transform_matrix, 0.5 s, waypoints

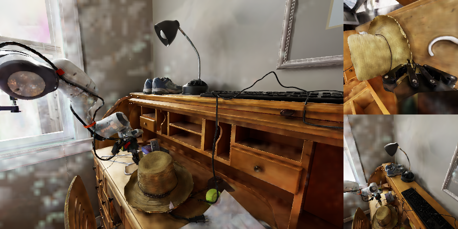R 684 -115 38, -1 -66 -75, 24 73 -65, 5. Camera 239 -661 458, 77 61 -18, 62 -78 1
matrix: -0.972 0.237 -0.008 0.684 0.183 0.726 -0.663 -0.115 -0.151 -0.646 -0.749 0.038; gripper: 0.005

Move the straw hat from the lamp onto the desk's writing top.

gripper: 0.025
